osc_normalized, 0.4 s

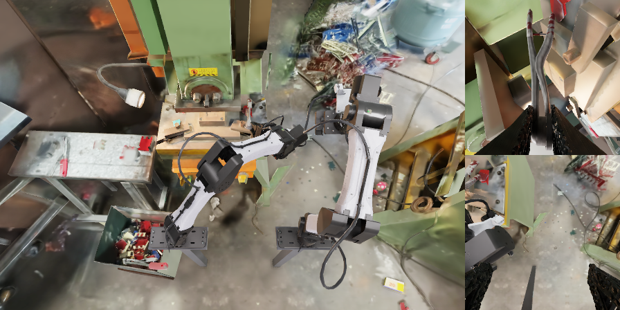R 276 -279 321, 52 -2 -86, -1 -100 2, 94. L 396 -46 145, 80 51 -33, -49 21 -85, 20. Camera -191 16 984, 48 2 -88, 0 -100 -2

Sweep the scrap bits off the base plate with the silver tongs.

[0.000, 0.000, 0.000, 0.000, 0.000, 0.000, -1.00, -0.115, 0.257, 0.094, -0.171, -0.139, -0.011, 1.00]
